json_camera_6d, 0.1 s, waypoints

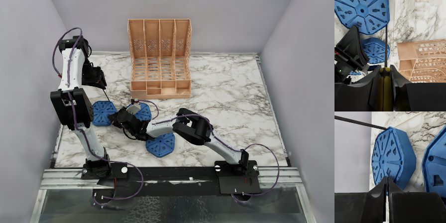R -284 26 1029, -64 -47 61, 49 36 79, 0. L -302 -120 949, 1 45 89, 2 -89 45, 17. Camera 967, 3 -48 -88
{"right": {"position": [-0.284, 0.026, 1.029], "rotation": [0.593, -0.805, 0.005, 0.487, 0.364, 0.794], "gripper": 0.000}, "left": {"position": [-0.302, -0.120, 0.949], "rotation": [-1.000, -0.010, 0.016, 0.016, -0.891, 0.453], "gripper": 0.017}}

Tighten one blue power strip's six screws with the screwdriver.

{"right": {"position": [-0.281, 0.030, 1.035], "rotation": [0.578, -0.816, -0.010, 0.513, 0.354, 0.782], "gripper": 0.000}, "left": {"position": [-0.304, -0.116, 0.963], "rotation": [-1.000, 0.010, 0.013, -0.003, -0.869, 0.495], "gripper": 0.000}}
